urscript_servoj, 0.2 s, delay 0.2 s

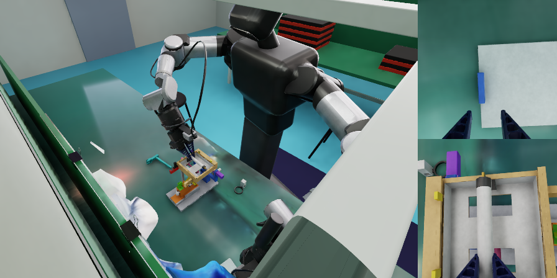R joints -90 -46 86 -83 58 -58 34, 358 0 181, -23 50 -83, 97 22 -14, 13. L joints -38 79 -59 -77 81 34 76, 430 479 66, 43 2 -90, 2 -100 -1, 29. Camera 644 618 871, -39 -65 -65, -86 51 0
servoj([-1.5690, -0.8111, 1.5074, -1.4555, 1.0190, -1.0120, 0.5898]) # right
rq_move(222) # right
servoj([-0.6658, 1.3764, -1.0322, -1.3419, 1.4058, 0.5864, 1.3201]) # left
rq_move(183) # left

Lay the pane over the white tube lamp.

rq_move(255) # right
servoj([-0.6813, 1.3357, -1.0259, -1.2681, 1.4359, 0.6007, 1.3512]) # left
rq_move(186) # left
